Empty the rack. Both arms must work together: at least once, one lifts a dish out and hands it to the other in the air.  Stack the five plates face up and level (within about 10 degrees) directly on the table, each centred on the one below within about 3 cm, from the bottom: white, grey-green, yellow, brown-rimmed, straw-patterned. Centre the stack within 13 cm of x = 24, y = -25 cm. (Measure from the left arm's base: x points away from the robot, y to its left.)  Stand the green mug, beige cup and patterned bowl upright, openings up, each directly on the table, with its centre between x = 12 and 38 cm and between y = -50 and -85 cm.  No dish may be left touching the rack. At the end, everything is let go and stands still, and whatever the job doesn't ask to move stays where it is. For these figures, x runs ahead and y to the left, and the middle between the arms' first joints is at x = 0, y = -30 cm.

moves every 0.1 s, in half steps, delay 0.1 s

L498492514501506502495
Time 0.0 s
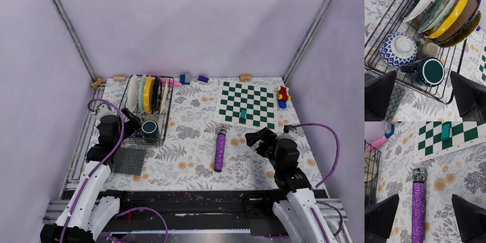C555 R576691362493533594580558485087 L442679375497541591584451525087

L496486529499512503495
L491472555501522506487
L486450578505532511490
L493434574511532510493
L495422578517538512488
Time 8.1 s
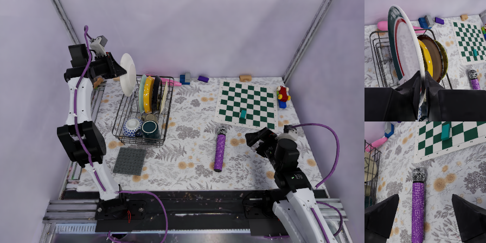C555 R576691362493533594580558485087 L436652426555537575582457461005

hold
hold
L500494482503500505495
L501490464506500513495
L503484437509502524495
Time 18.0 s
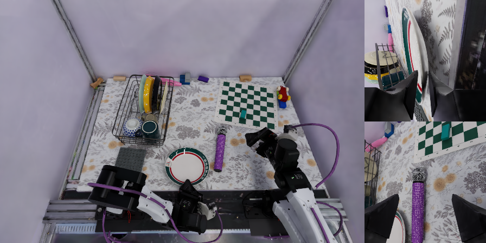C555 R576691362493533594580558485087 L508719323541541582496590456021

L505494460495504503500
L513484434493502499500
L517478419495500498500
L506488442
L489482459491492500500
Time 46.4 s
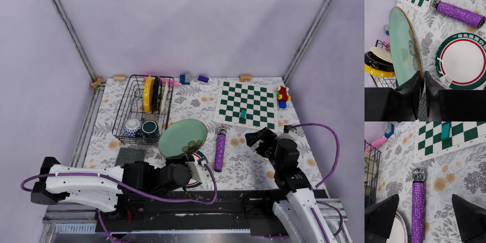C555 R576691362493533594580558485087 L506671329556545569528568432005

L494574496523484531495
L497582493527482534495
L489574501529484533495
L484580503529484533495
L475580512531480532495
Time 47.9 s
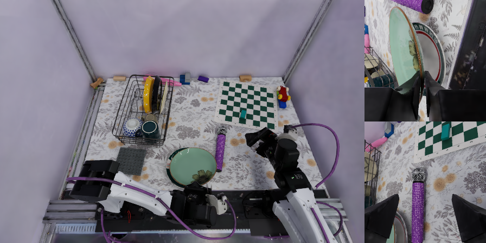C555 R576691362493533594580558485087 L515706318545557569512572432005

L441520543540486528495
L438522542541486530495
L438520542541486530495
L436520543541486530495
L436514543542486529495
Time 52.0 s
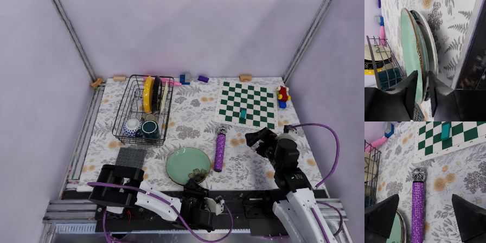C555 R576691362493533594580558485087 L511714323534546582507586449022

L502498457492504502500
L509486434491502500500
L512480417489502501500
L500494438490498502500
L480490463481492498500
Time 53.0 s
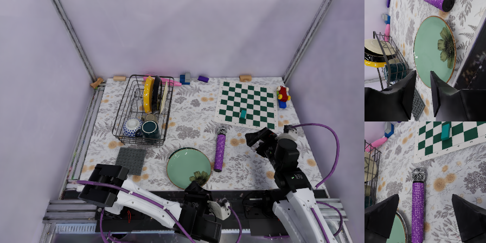C555 R576691362493533594580558485087 L512692319536544582530578445022

L454528544450494488500
L462542538451500490500
L472540535451504486500
L478534537450504479500
L481528540452506474500
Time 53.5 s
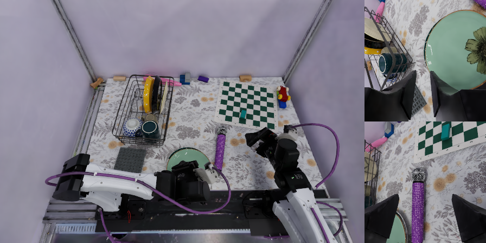C555 R576691362493533594580558485087 L500687335530551580547565441022

L487526537453510471500
L491528537453512471500
L496526537454514469505
L502526537457516465505
L506520537460518462500
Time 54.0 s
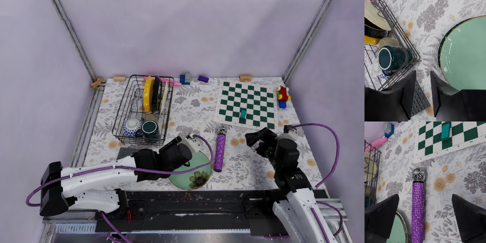C555 R576691362493533594580558485087 L489684351527558577564549440026

L526522512467524467500
L528514513469524464500
L530506521470524459500
L521496539469520453500
L529490528475520457500
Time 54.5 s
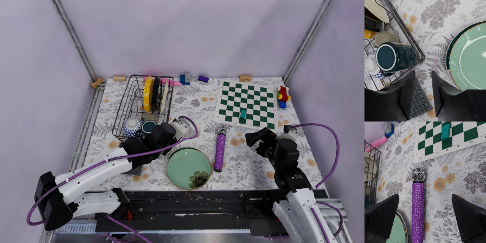C555 R576691362493533594580558485087 L479685362528565571574533441026

L540482528480524452500
L542484533480526452500
L529482548478522449500
L533482537483522455500
L539478537486524451506
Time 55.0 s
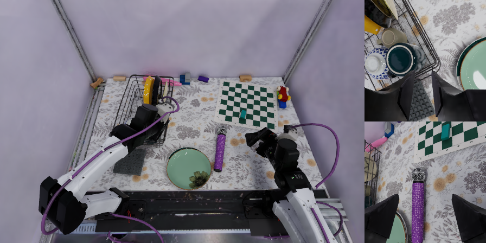C555 R576691362493533594580558485087 L471683373531567568583517446026

L538474539487524449506
L528468555484522443500
L530472541490520451500
L535472537489522450500
L533470537490524447500
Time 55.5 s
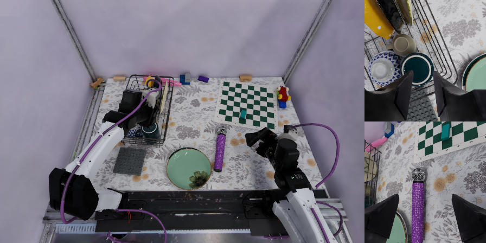C555 R576691362493533594580558485087 L466681383536566565586502450032

L524462555488520442500
L508464563486514438500
L511466557485516436500
L516466552485518436500
L515462550485518436505
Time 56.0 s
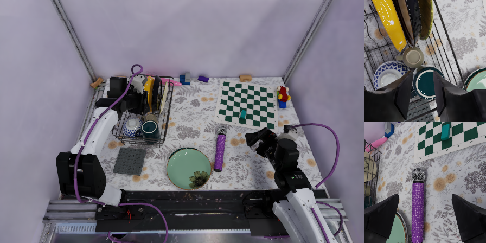C555 R576691362493533594580558485087 L457678399544562565589482458032

L512462549485518436505
L512464545485518436500
L508464545486518433500
L507464543485518432500
L508464540486518433500
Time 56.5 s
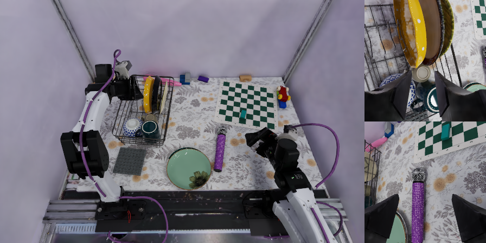C555 R576691362493533594580558485087 L448675414551556565586461466037

L505462539486518433500
L504462540485518432500
L508462531489518434500
L505464533487518431500
L508466527485518432500
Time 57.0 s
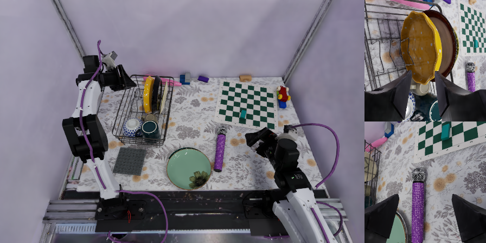C555 R576691362493533594580558485087 L439674427558549565577440476037

L512462525489520434500
L532474511489520439500
L551484496491522443500
L563484492495524447500
L558484488501526455500
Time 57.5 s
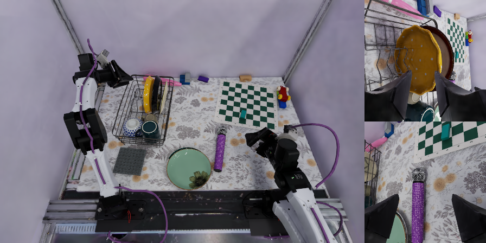C555 R576691362493533594580558485087 L436673435563541566564424486037

L558494482500526462500
L560502476501528469500
L562504473502530471500
L561502471503530474500
L560498472506530475500
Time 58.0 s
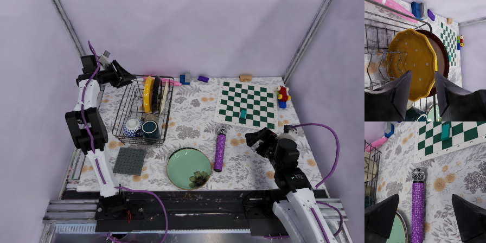C555 R576691362493533594580558485087 L439675436565538566559420488037

L557494471507530477500
L552490469507528477500
L547484469507528477500
L542482467505528478500
L538478469506528480500
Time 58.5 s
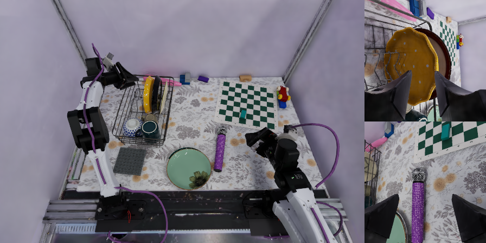C555 R576691362493533594580558485087 L442677437566537566558420488037

L537476467506528480500
L539476466506528480500
L537478467506528480500
L536478468507526481500
L533474471506524484500
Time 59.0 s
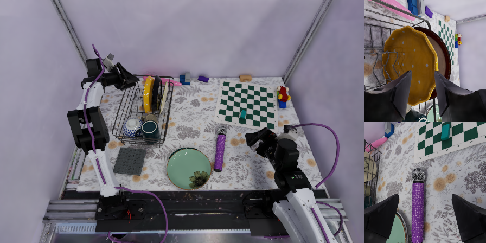C555 R576691362493533594580558485087 L443678436568536564556418486037

L527472474507520486500
L523470478506518488500
L517474481504514489500
L512478483503510492500
L507484488502508495500
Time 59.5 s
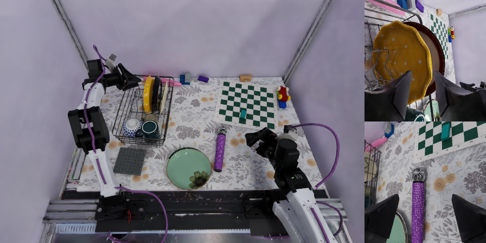C555 R576691362493533594580558485087 L446676434575531559550415481037

L503490492
hold
L498504501
L496506502
L496506502
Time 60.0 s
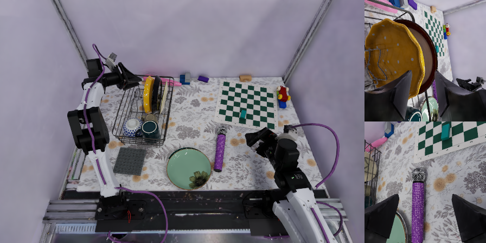C555 R576691362493533594580558485087 L447674432577528558548415478037

L495506503
L496506502
L496504502
L497504504
L497504504
L497502504
L498502505
L498502505
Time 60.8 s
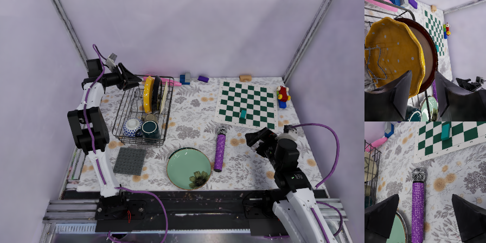C555 R576691362493533594580558485087 L447674432577529557548415479037

L509508505
L520516504
L535526503
L549538501
L550538498
L541526498
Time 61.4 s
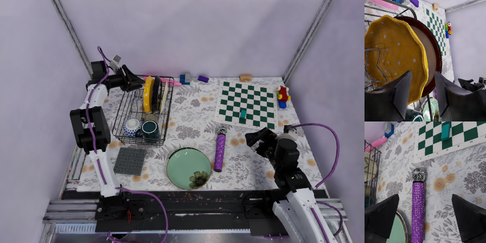C555 R576691362493533594580558485087 L453680432577531556548415480037

L521504503505496497500
L508494503505496497500
L503488501505496497463
L502488499504496498463
L501492497502496499475
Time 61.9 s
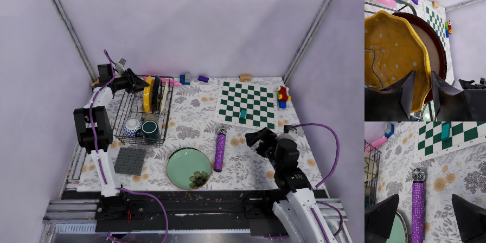C555 R576691362493533594580558485087 L456680433577528557548415478010

L501508497499498498490
L501508497499498498490
L502508499497498499491
L503492501497498495491
L505478502496498491491
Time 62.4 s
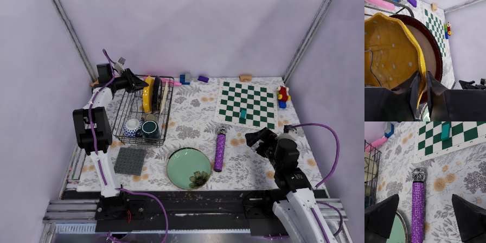C555 R576691362493533594580558485087 L456680432577528558548415478010

L504456505497498493491
L507434506498500492491
L507406506501502493491
L509380505504504494492
L509352505511508495492
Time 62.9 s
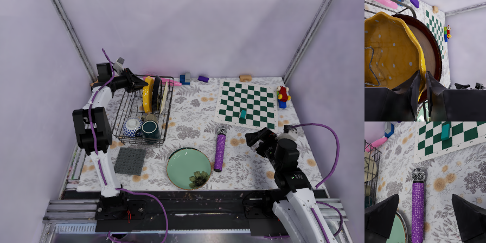C555 R576691362493533594580558485087 L455678433574532559547413487009

L508338503515510495492
L502342499515510495492
L497356495513510494492
L494382492508510494492
L494402487508510494492
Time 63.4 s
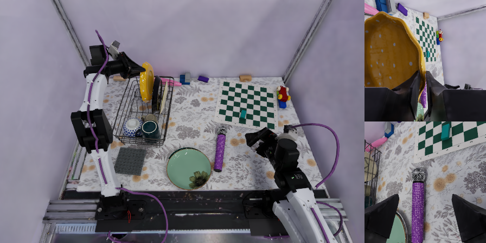C555 R576691362493533594580558485087 L455656436574530560548413484009

L499426485508512494492
L500442482508512494492
L500446482513512494492
L499444485515512495492
L500440487520512495492
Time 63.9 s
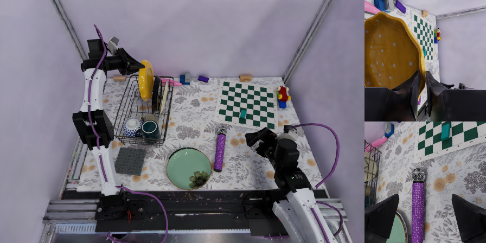C555 R576691362493533594580558485087 L454655435574533558547412490009

L501436488522512494492
L501438488522510494492
L506446488520512495492
L510458489516510497492
L511466490512508497492
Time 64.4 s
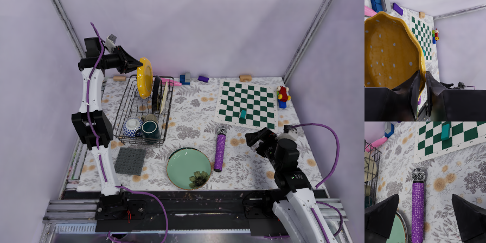C555 R576691362493533594580558485087 L453650435576529558546412484009

L508478494508506498492
L506488495
L503492496
hold
hold
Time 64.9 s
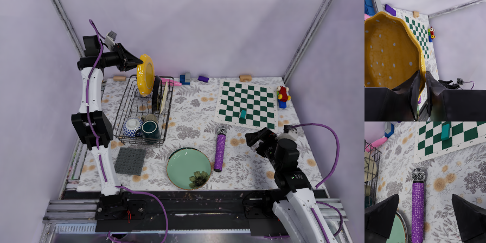C555 R576691362493533594580558485087 L454648434578525557544413479009

hold
L500490482503500507492
L502482466508502512492
L505472440515504522492
L509460416520504528492
L508466419517502527492
L509478416520500533492
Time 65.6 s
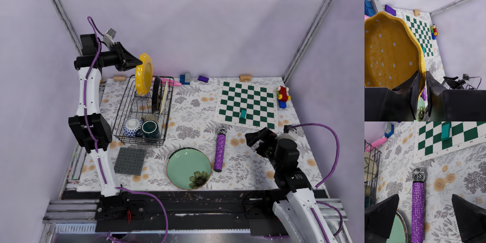C555 R576691362493533594580558485087 L455640425578526557551420468009

L513496421522500536492
L509524445513496532492
L513532443514496533492
L513530443520496537492
L507534459516494534492
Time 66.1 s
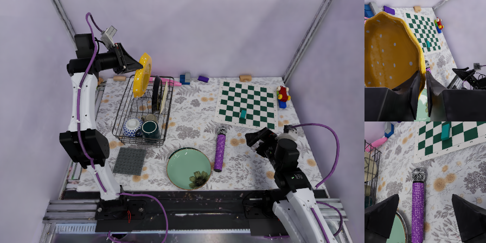C555 R576691362493533594580558485087 L459635409575530559561434456009

L512526455524496537492
L516522450530498539492
L511532462525496535492
L514532460526498536492
L515528462531500538492
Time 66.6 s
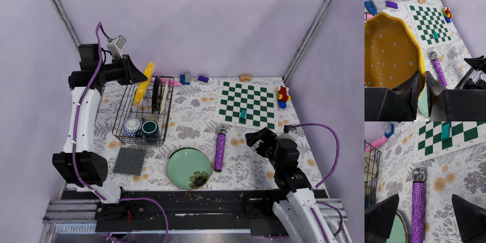C555 R576691362493533594580558485087 L465634395573533560567450446009

L510534475529498537492
L515538471531498538492
L519536469534500539492
L515540475533498537492
L517540474533500537492
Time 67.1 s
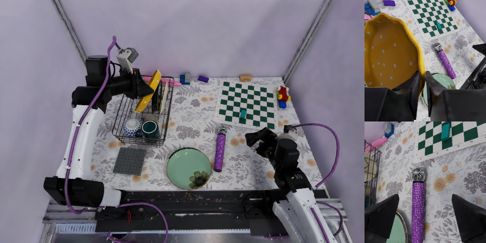C555 R576691362493533594580558485087 L473637380572537559569469435009

L518538478536500538492
L517540485536500538492
L522542485537500540492
L523542487538500539492
L522546490538500539492
